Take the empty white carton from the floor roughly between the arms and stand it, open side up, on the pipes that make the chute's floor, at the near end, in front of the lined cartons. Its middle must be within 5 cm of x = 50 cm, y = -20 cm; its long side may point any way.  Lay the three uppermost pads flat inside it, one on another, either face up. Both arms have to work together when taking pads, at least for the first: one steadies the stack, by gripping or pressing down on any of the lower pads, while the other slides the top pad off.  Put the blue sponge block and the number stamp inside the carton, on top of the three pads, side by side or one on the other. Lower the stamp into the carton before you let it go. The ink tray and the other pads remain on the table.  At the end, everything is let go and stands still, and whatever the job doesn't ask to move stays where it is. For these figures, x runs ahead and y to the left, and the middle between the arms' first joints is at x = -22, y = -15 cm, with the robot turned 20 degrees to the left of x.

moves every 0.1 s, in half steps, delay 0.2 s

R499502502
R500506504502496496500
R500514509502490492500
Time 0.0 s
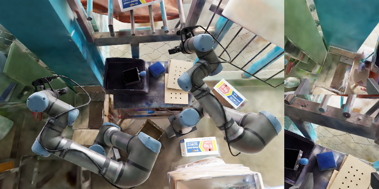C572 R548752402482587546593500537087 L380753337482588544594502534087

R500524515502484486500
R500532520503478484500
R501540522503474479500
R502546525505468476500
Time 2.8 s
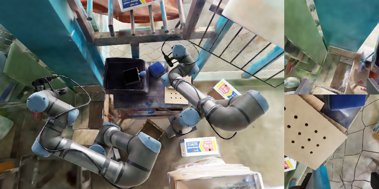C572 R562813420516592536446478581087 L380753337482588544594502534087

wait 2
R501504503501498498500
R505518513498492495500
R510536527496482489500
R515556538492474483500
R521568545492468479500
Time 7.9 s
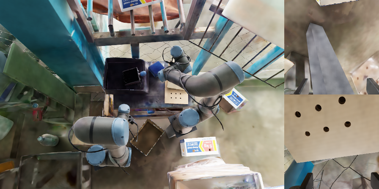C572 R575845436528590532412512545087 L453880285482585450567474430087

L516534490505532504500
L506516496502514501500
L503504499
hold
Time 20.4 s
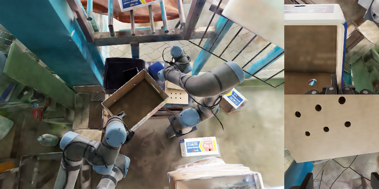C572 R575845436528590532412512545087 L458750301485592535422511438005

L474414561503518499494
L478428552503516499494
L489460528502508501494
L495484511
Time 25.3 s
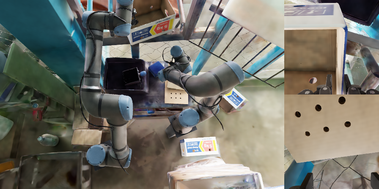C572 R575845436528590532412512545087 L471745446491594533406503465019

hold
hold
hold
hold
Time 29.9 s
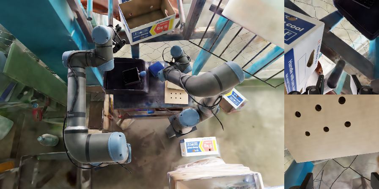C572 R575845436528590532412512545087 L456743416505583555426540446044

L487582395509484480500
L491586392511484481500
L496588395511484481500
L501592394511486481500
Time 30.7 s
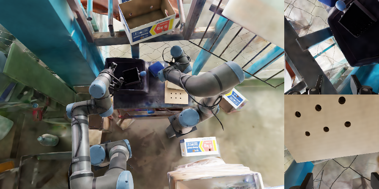C572 R575845436528590532412512545087 L453773378512573567450563441044

L510578425508490488500
L512570435506492487500
L513560444504494491500
L510550454504496491500
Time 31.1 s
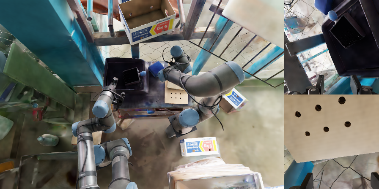C572 R575845436528590532412512545087 L454789363514568572460570441044

L509536467503496495500
L504522482
L503510493
hold
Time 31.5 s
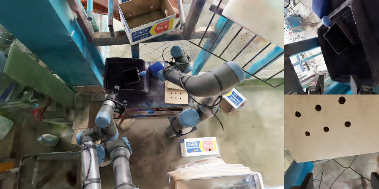C572 R575845436528590532412512545087 L456797355515566574465574442044

hold
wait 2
L503500503
L510498511502500496500
L522494524501502494500
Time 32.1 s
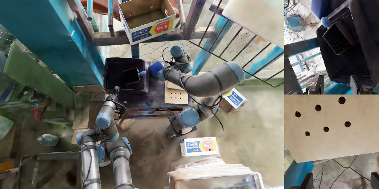C572 R575845436528590532412512545087 L456798355515566574466574442044

L536492537500504491500
L552492549497506488500
L568500558496506485500
L583506567497506483500
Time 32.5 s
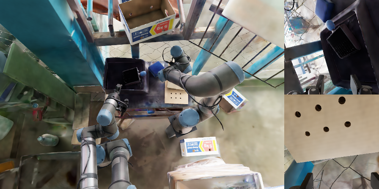C572 R575845436528590532412512545087 L461797359518565574468575442044

L601520571495508482500
L619534571494508480500
L637550566492508479500
L650568556492508479500
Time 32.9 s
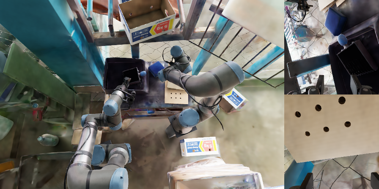C572 R575845436528590532412512545087 L477799371529564571474577441044

L661582544492508479500
L668598527492510479500
L669608510491508481500
L663616492489508482500
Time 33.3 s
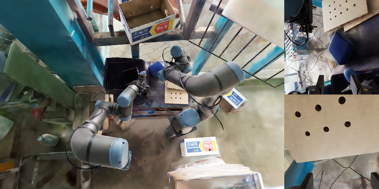C572 R575845436528590532412512545087 L504812380541563566481577439044

L652616476490508484500
L636612464490508484500
L617602457492506488500
L595586458492504490500
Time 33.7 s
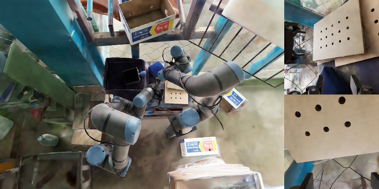C572 R575845436528590532412512545087 L534832378551561560486575435044

L570566464494504493500
L541542477495502496500
L518520491
L504504500
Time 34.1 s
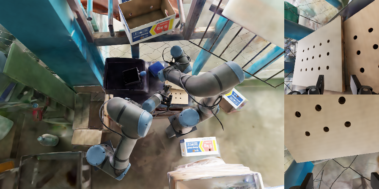C572 R575845436528590532412512545087 L550847371557561555489573432044

hold
hold
hold
R498502499500498500460
R498504499500498500460
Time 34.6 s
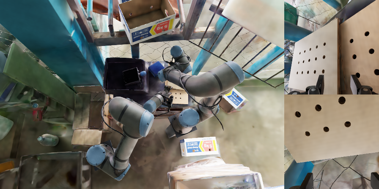C572 R575845436528590532412512545087 L551849370557561555489572432044

R498506499498496499460
R498506499498498499460
R498506499498496499460
R498504499500498500460
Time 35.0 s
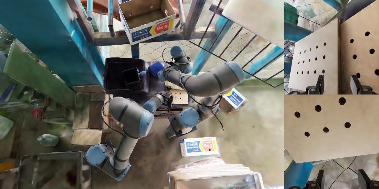C572 R574846436528590532411512544050 L551848371557561555489572432044

R498506499498496499470
R498506499498498499485
R497506501498496499495
R497504501
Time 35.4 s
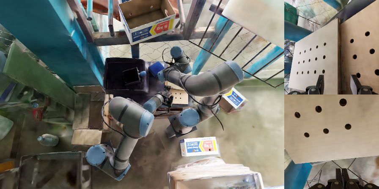C572 R574847436528591532410513542002 L551848371557561555489572432044

R497504501500496500500
R498506499
R498506499498496499500
R496506498
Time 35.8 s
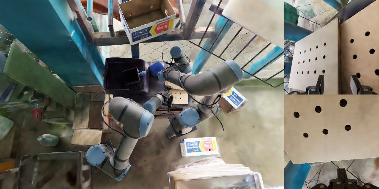C572 R574847436528591532410513540000 L551848371557561555489572432044

R496506498498496499500
R497506501
R498506499498496499500
R498506499
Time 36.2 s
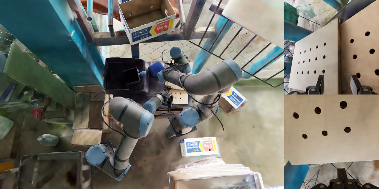C572 R573848436527591532409514539000 L551848371557561555489572432044

R497506501498496499500
R497506501
R497506501498496499500
R498504499
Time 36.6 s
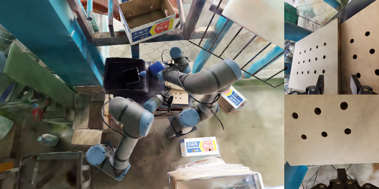C572 R573849436527591532408515537000 L551848371557561555489572432044

R498506499498496499500
R497506501
R497506501498496499500
R497506501
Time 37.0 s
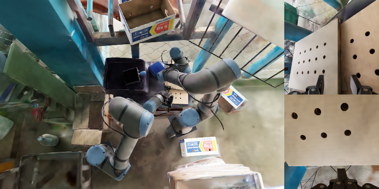C572 R573850436527591531407515535000 L551848371557561555489572432044

R497504501499496497500
R497506501
R498506499498496499500
R498506499
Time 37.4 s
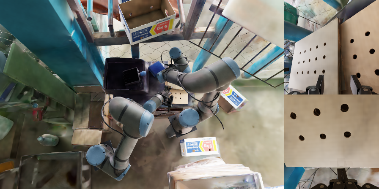C572 R572851436527591531407516533000 L551848371557561555489572432044

R498506499498496499500
R498506499
R498506499499496497500
R498504499
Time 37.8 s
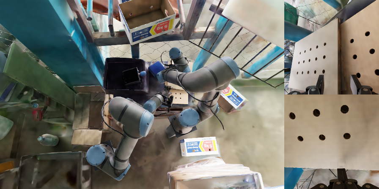C572 R572852436527591531406517531000 L551848371557561555489572432044

R500504500
hold
R502504501
R502504501
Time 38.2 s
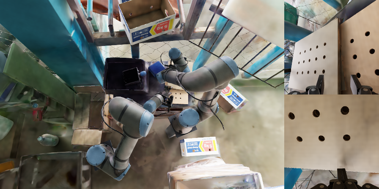C572 R571853436527591531406518530000 L551848371557561555489572432044

R501504498
R501504498
hold
R502502501
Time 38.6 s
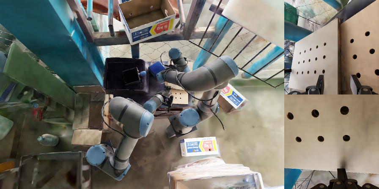C572 R571853436527591531406518529000 L551848371557561555489572432044

R502504501
R502504501
R502504501
R500502500
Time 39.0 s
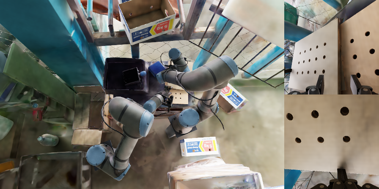C572 R571854436527591531406518529000 L551848371557561555489572432044

R500504500
hold
R503504499
R501504498
R501504498
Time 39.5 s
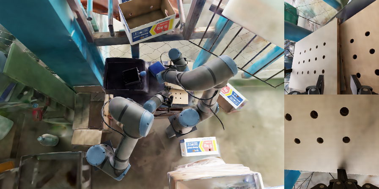C572 R571854436527591531406518529000 L551848371557561555489572432044

R500504500
hold
R500504500
R500500500
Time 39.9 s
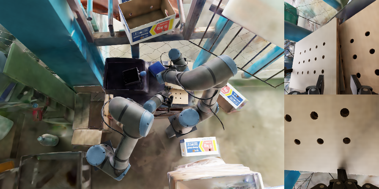C572 R571855435527591531406518529000 L551848371557561555489572432044

hold
R500498500
R500496500
R500494500
R499494502
R499496502
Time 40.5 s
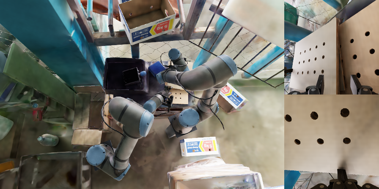C572 R571855435527591531406518529000 L551848371557561555489572432044

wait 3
R499496502
R500492504
R502494514
R505498522
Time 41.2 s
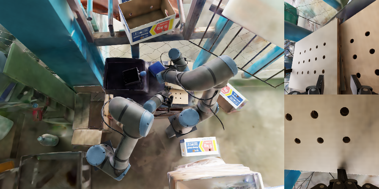C572 R571854436527591531406518529000 L551848371557561555489572432044

R504504524
R503504521
R503506512
R502506505
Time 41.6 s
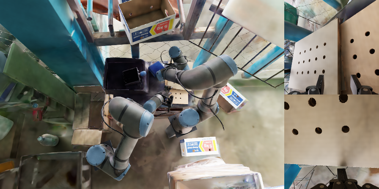C572 R572853439527591531406518530000 L551848371557561555489572432044

R502508496
R499508493
R498506486
R496504480
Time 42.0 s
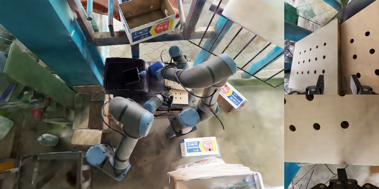C572 R572854440527591531406518530000 L551848371557561555489572432044

R499502484
R497500488
R497500488
R496500485
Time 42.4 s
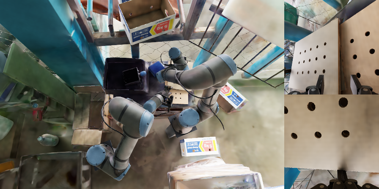C572 R572855437527591531406518529000 L551848371557561555489572432044

R498500486
R498500486
R500500487
R499500488
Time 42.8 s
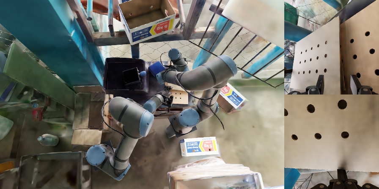C572 R571855435527591531406518530000 L551848371557561555489572432044

R498500490
R498500490
R500500491
R500500491
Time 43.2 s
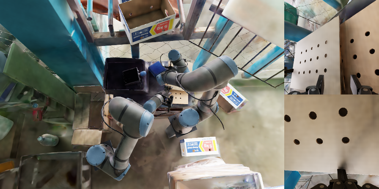C572 R571855433527591531406518530000 L551848371557561555489572432044

R498500495
R500500500
R501502503
R502502505
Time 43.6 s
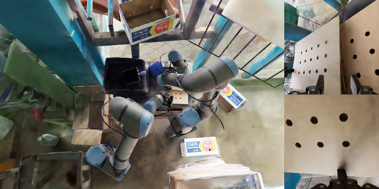C572 R570854432527591531406518530000 L551848371557561555489572432044

R502502505
R502500505
R502502505
R502502505
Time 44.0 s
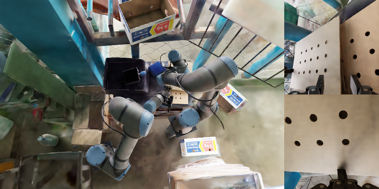C572 R571854433527591531406518530000 L551848371557561555489572432044

R502504505
R501506503
R500508500
R500506500
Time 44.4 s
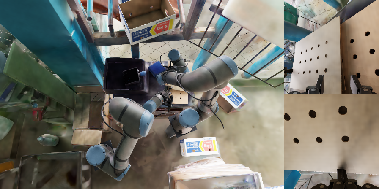C572 R571854434527591531406518530000 L551848371557561555489572432044

R501508498
R501506498
R501506498
R502506496
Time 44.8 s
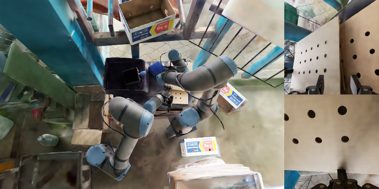C572 R571855434527591532406517530000 L551848371557561555489572432044

R502506496
R502506496
R502506496
R502506496
R502506496
R502506496
R501498498
R503490499
R504490506
R504492515
R503500517
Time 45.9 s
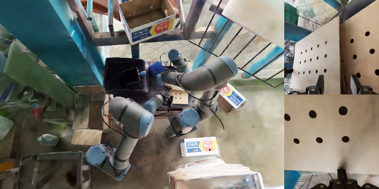C572 R571854434527591531406518530000 L551848371557561555489572432044

R504504515
R502506510
R502506505
R500508500
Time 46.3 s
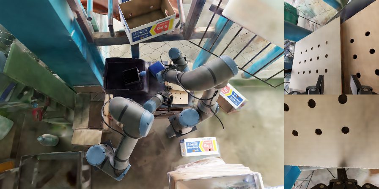C572 R571854437527591531406518530000 L551848371557561555489572432044

R501510498
R500508491
R500506487
R498504486
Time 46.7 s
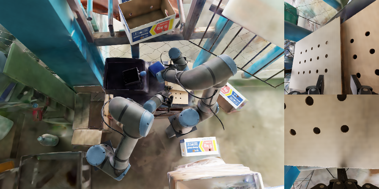C572 R571854437527591531406518530000 L551848371557561555489572432044

R497502488
R496500489
R498498490
R500500491
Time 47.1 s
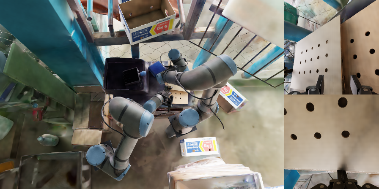C572 R571855435527591531406518530000 L551848371557561555489572432044

R500500491
R499500493
R498500495
R499500493
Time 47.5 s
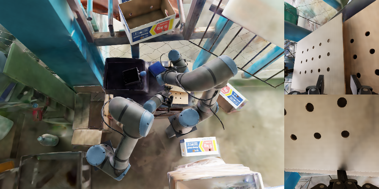C572 R571855433527591531406518530000 L551848371557561555489572432044

R499500493
R500500496
hold
R501502503
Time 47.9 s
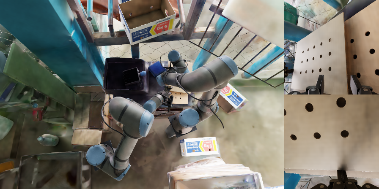C572 R570855432527591531406518530000 L551848371557561555489572432044

R502502505
R502502505
R502500505
R502502505
R502502505
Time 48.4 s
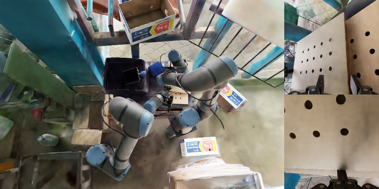C572 R571855433527591531406518530000 L551848371557561555489572432044

R501504503
R501504503
R501506503
R501506503
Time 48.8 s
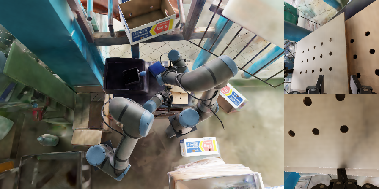C572 R571855434527591531406518530000 L551848371557561555489572432044

hold
hold
hold
hold
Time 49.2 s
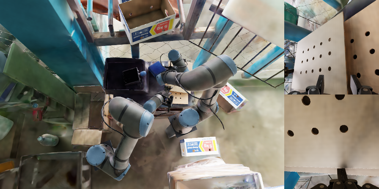C572 R571856434527591531406518530000 L551848371557561555489572432044

hold
R500500500
hold
hold
hold
hold
R500502500
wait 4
L500502500500500500494
L501504498500500500494
L501506498501500498494
L501506498
L501506498
L501506498
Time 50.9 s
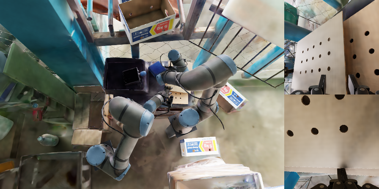C572 R571856434527591531406518530000 L551849371557560555490572432038

L501506498500500500492
L501506498500500500492
L501504498500500500492
L502504496
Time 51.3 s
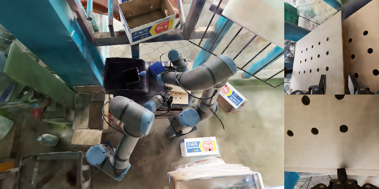C572 R571856434527591531406518530000 L551850370557560555490573432035

L502504496
L502506496
L501506498
L501506498500500500493
